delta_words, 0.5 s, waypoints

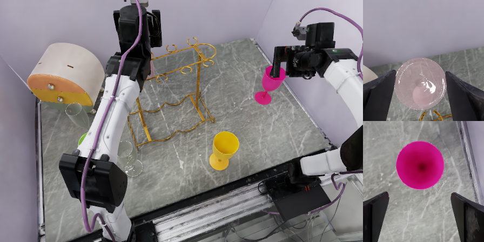R 379 617 579, -5 72 69, 100 2 6, 91. L -125 443 588, -12 15 98, 99 5 12, 69. Camera 833, 0 86 51, 100 0 0

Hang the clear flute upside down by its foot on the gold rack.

R left 1 down 5 tipright 1 open 1 L right 3 down 3 near 7 tipleft 1 close 41
